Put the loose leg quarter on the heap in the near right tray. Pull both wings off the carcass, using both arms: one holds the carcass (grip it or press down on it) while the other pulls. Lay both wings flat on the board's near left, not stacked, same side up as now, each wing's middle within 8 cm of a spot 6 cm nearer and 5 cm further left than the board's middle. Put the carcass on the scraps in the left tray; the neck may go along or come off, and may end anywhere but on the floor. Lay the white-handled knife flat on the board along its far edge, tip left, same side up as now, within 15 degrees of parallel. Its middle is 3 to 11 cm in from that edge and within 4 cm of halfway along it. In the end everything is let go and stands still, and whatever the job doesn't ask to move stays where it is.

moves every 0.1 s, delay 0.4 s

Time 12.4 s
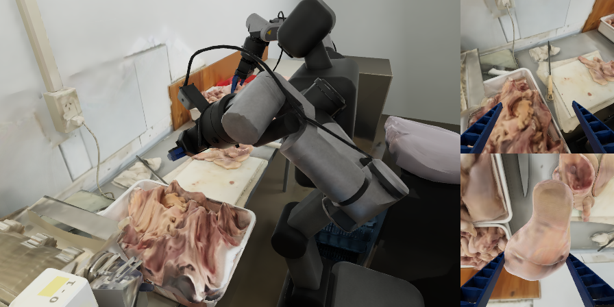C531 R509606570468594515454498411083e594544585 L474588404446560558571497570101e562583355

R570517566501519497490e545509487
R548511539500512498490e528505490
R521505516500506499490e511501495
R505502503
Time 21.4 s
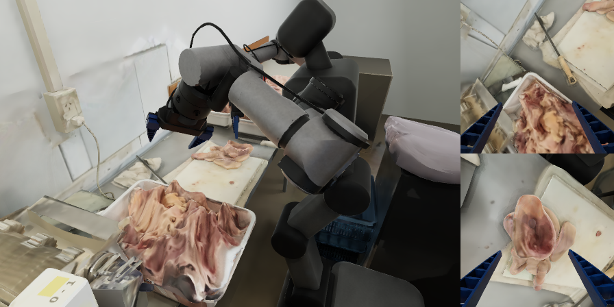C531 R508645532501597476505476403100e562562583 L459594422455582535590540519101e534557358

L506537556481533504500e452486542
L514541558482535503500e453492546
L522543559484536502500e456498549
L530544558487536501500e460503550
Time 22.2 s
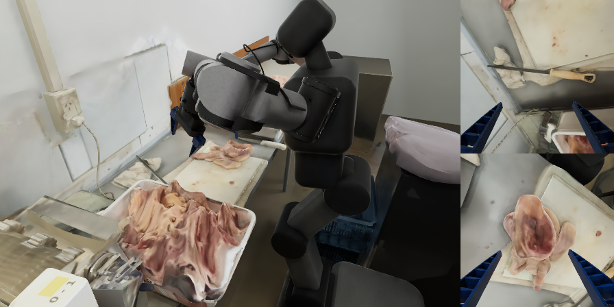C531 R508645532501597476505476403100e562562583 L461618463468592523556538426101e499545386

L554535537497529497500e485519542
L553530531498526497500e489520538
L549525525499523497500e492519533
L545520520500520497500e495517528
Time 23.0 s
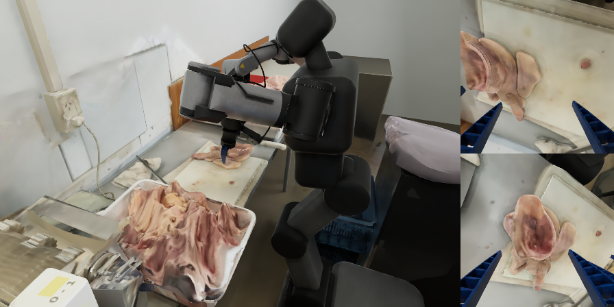C531 R508645532501597476505476403100e562562583 L499647496492596527480525405101e482557421

L502501501
hold
hold
hold
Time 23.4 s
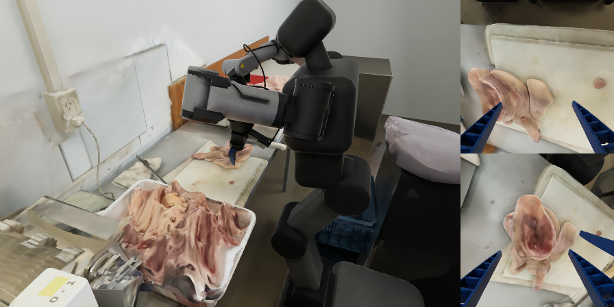C531 R508645532501597476505476403100e562562583 L508651500498596528468526409101e482560427

R500506500 L502505502500500500460
R501512499499499499500 L504511503500500501460
R503514499 L505513502500499500468
R502513499 L505513501500500500487
R501514499 L505513502
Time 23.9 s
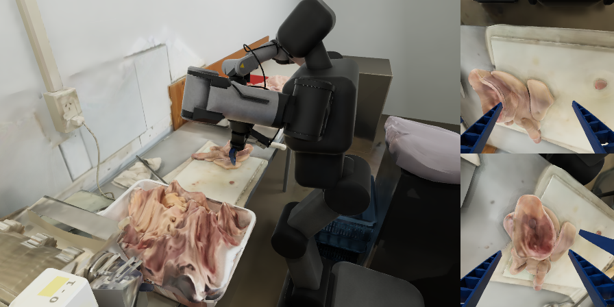C531 R507645532500597476506476403100e562562583 L509651501499596528468526409089e482561428

R501514498 L505513503
R501509499 L503508501
R501508499 L502508501
R500509499 L503509502
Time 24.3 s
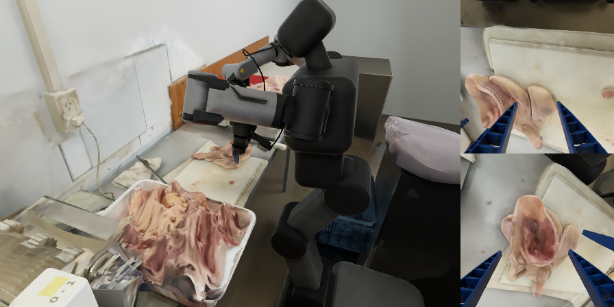C531 R508651531501597475506475403100e561564583 L511656502498596528468526409057e481564430

R501510498 L504510502
R501509499 L503509501
R501507500 L502507501
R500506500 L500506501
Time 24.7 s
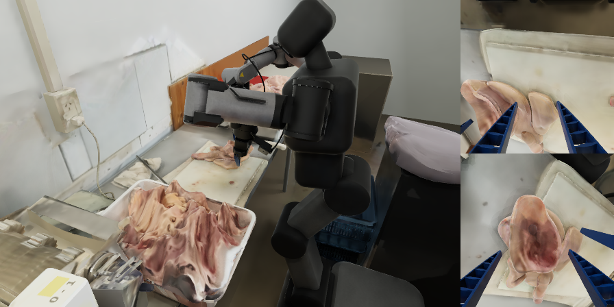C531 R508654531502597475506475403100e560566582 L512659503498596528468526409057e481567432

R500507499 L497505501
R500507499 L497505500
R501506499 L497505500
R500506500 L498504500
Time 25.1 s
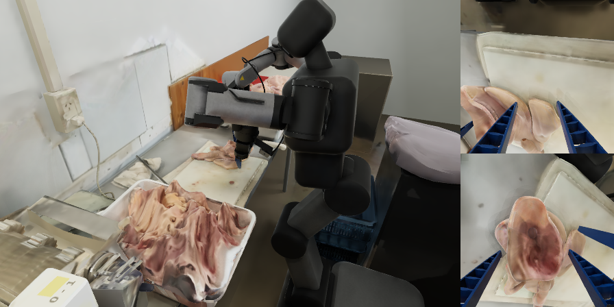C531 R508657530502597475506475403100e559568582 L513662504498596528468526409057e481569434

R500505500 L498504500
R500505500 L498504501
R500504500 L498503500
R501502501 L498502500
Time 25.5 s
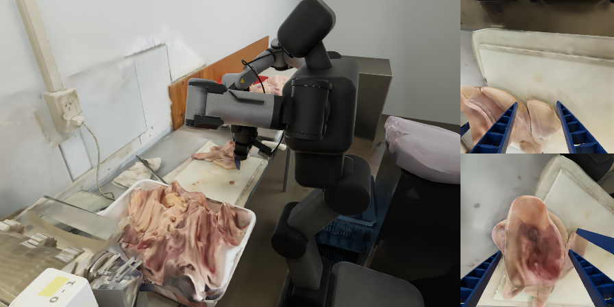C531 R508659529502597475506475403100e559568582 L512663504498596528468526409057e481570434

L497502500
L496502500
L495502499e499506496
L495502499e499506496
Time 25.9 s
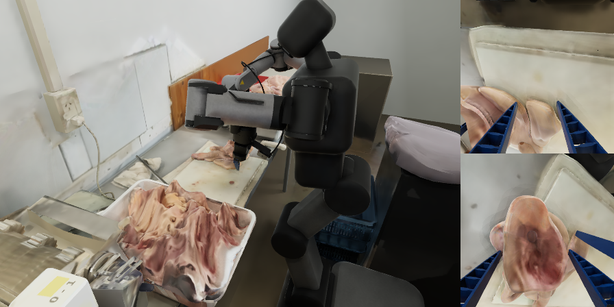C531 R508661529502597475506475403100e558569581 L511664504498596528468526409057e481571434

L496501500
L496501500
L496501500
L496501500
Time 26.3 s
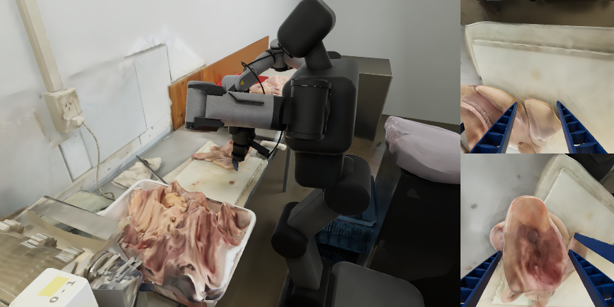C531 R508661529502597475506475403100e558569581 L510665504498596528467526409057e481572433

L498501499
hold
hold
hold
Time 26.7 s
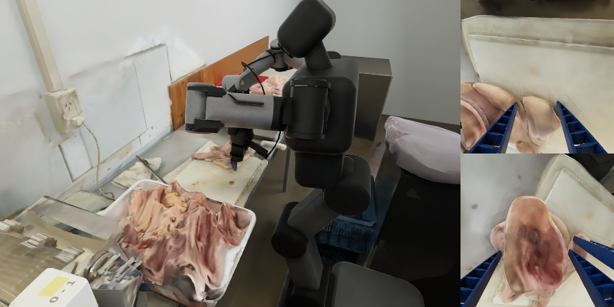C531 R508661529502597475506475403100e558569582 L508665504498596528468526409057e481572432

R500500500500500500460 L500502499498499500500
R500500500500500500460 L500503499495499501500
R500500500500500500460 L500502500496499501460
R500501500500500500460 L500502500499500500460
R500501500500500500460 L499501498499500500460
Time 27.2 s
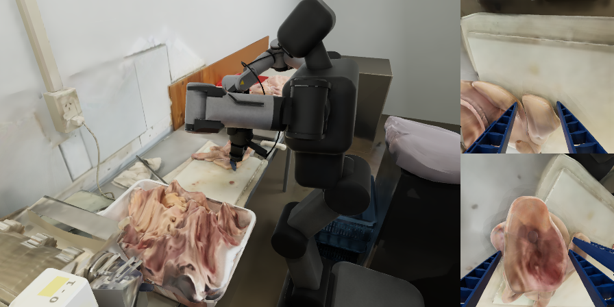C531 R508661529502597475506475403093e558569582 L508666504498596528468526409057e481572433

R500500500500500500460 L498501498499500500463
R500500500500500500460 L498500499499499500463
L498500499500499500463
L504500497
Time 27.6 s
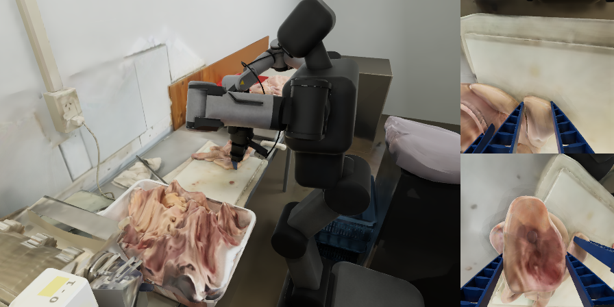C531 R508661529502597475506475403081e558569582 L508666504498597525468523408038e482572435

L510499495
L510499495
L514499496
L513498496
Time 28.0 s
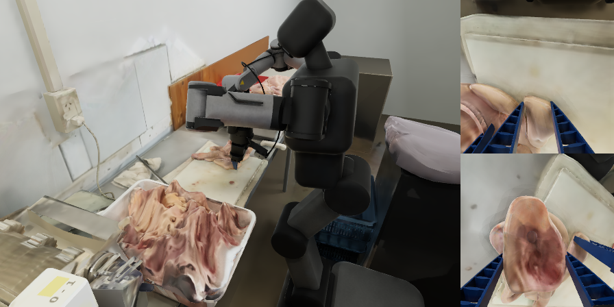C531 R508661529502597475506475403081e558569582 L508666504498597525469523408038e482572435

L512498498
L505498494
L502498490500502501490
L501498490
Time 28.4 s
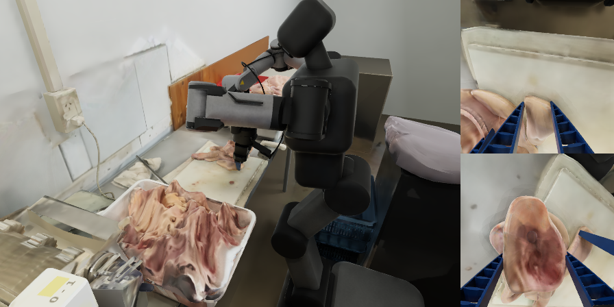C531 R508661529502597475506475403081e558569582 L512666502497597525470523407037e482572435

L498499490
L495499488
L494499487500501500490
L496499491
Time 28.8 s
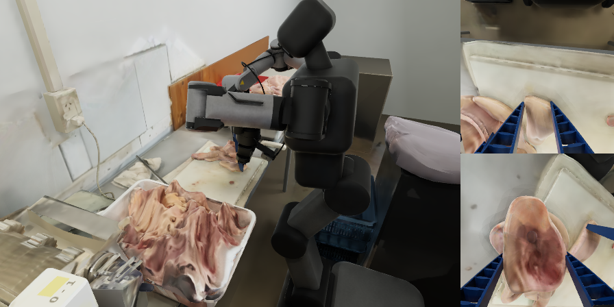C531 R508661529502597475506475403081e558569582 L515665499497597524468522408037e481572433

R499496500 L496499491e499502485
R499492499500502500490 L496499489500502500490e499502483
R498489498500503500490 L494498488
R497490497 L495498493
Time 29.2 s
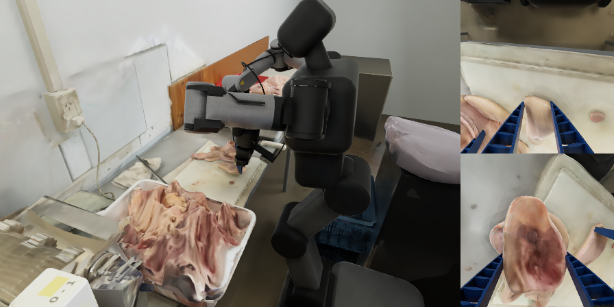C531 R508661529502597475506475403081e558569582 L513665495497597524467522408037e481571429

R494492494500505502490 L496499492
R492495491500509501490 L496499489501502499490
R491496490499510502490 L494499487
R493497492499507502490 L495499491
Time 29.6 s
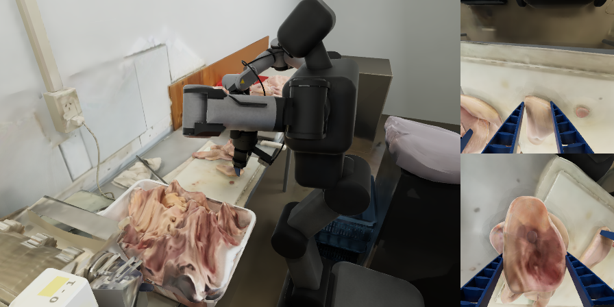C531 R509659529502597476503476403081e558568582 L510665490497597524466522408037e480571423

R495497492499507501490 L496499491
R493496491500510501490 L496499489500502500490
R492497490500510501490 L495500486
R494497491499506501490 L497500491
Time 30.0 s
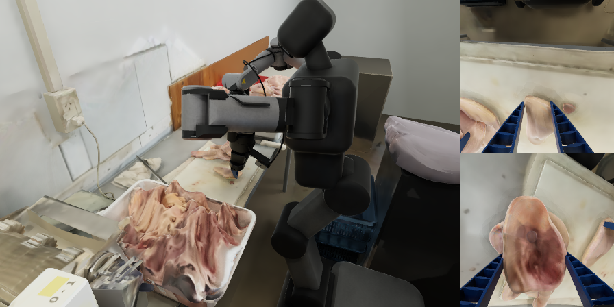C531 R507658527499597476491476403080e558568581 L508664486498597525465523409037e481569417

R493497492499507501490 L496499491
R492496491500510501490 L495498489500502500490
R492496489500511501490 L494499486
R495497491499507502490 L497500491
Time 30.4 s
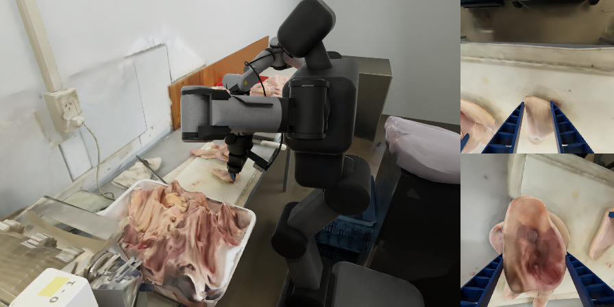C531 R505658525496597477478476405080e557567580 L506664481498597525464522410037e482568411

R494497491499507502490 L497500491
R493497491499510501490 L496499489500501500490
R493497490500510501490 L494499487500501500490
R495497491500506501490 L497499491
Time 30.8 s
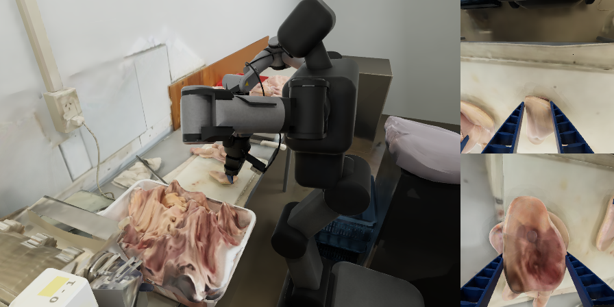C531 R503658522492597478464476410080e555567579 L503664476498597524463522410037e483566405

R494496491499507501490 L496499491
R493496490499510501490 L496499489500502499490
R493497489499510501490 L494500487
R494497491499506501490 L496500491
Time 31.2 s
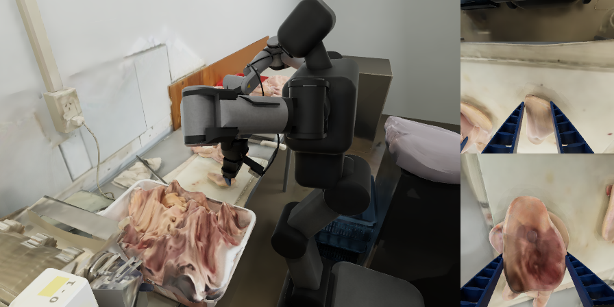C531 R502659520489597479452477416080e553567578 L501663472498597524462522410037e485564400

R493497491500509501490 L495501491
R492497489500513501490 L495502489
R494497488500510501490 L495503490
R493497488499511501490 L495504490
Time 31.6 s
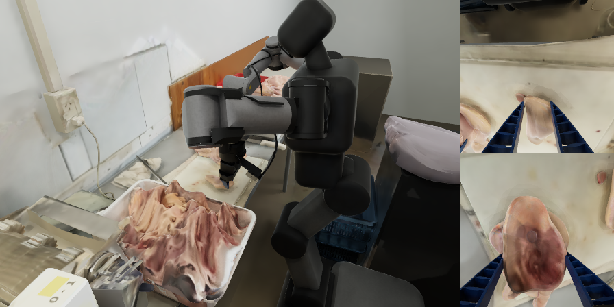C531 R500658518487597481441476423080e552567577 L500663468499597524460522411037e487563396

R492496488499514501490 L495505489
R493496489500510501490 L496504491
R493496488500511501490 L497502497500501500528
R490497486500516501490 L498500501501501500528
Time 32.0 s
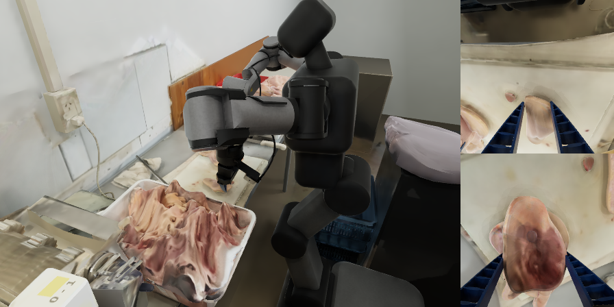C531 R498658515483597484428476434080e549567574 L498664464500597524460522411037e489562392

R489497485500516501490 L500500501500500500524
R490496485499515501490 L500500500500500500506
R492501488499511501490
R494506491500506501490
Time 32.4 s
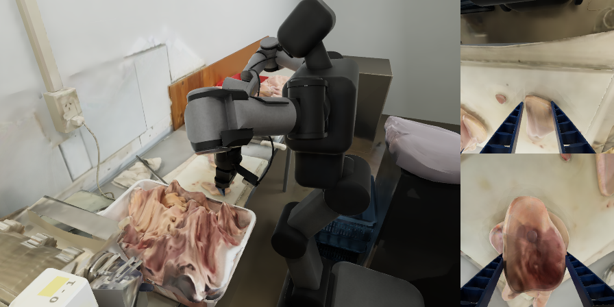C531 R495658512480597488416477450080e545567571 L497666462500597524459522411049e490562389

R497505495500502501521
R499501497499500501521
R500500497499499500518
hold
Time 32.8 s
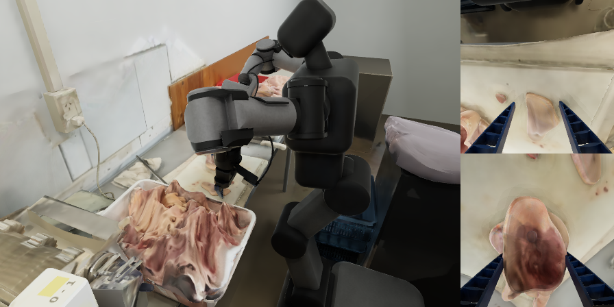C531 R492659508478597492408476468080e540568566 L496665462500597525460522411064e490562389

hold
hold
hold
R503488500 L499489499
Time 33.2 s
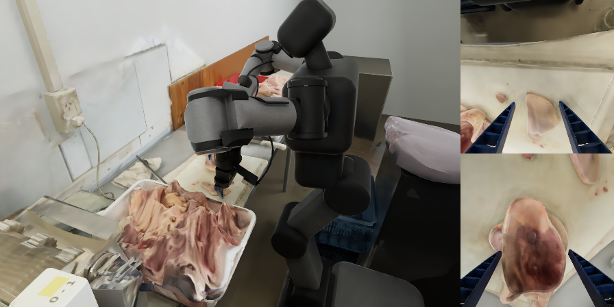C531 R492660507477597492408476468100e539569565 L496665462500597525459522411064e490562389

R505477501 L497478497
R504469503 L493470514502505505500
R505468503 L492468530503510508500
R507472514497508500491 L496471536504515509537
R508477524494516499490 L497476533504517511537
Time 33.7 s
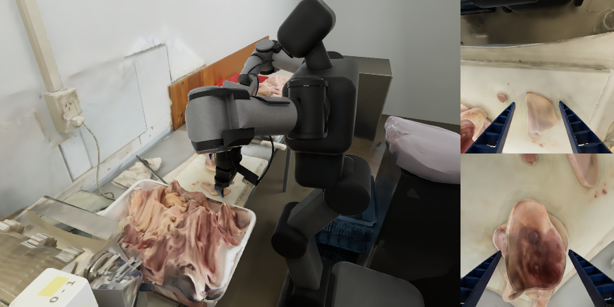C531 R493658507478597491408476468100e540568566 L497663461501597524460523411064e491561389

R508481528494519498494 L498481529504517511524
R508483525493519498500 L498482527504518511506
R508484523493519498500 L498483524504517511500
R507485522493519498500 L499483524504517512500
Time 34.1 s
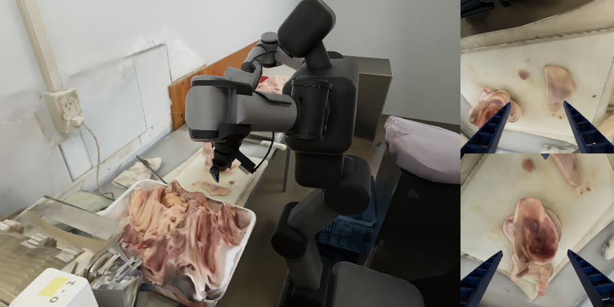C531 R496646510478597490406476476094e545561570 L494652471495596528444521419086e490556392

R506486520493519498500 L499485522504517512500
R506487519493519498500 L499486520504517511500
R506489516493519498500 L500488517504517510500
R505491514493519498500 L500489516504517511500
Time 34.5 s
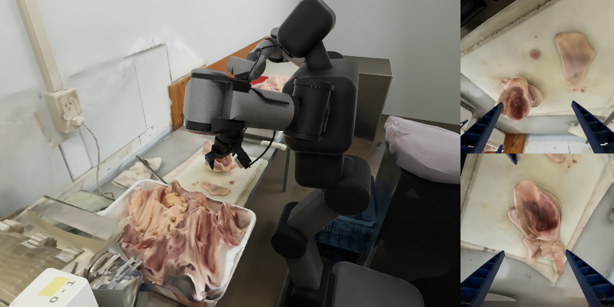C531 R499639520478597487402478505091e555558578 L494645481488593536424514437100e488554397

R502495508496511499500 L500493509502510507500
R501498503499503500500 L501498502501503502500
hold
hold
